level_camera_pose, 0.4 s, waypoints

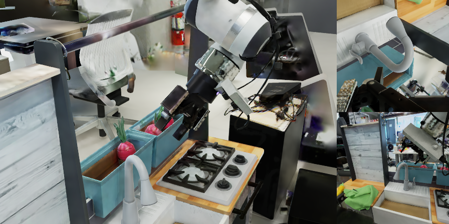R -3 399 787, -61 74 -28, -44 -61 -66, 85. Camera 668, 0 40 92, 100 0 0
R499600447439574472456439434085

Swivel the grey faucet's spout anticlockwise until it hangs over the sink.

R499598446438574472457438434085
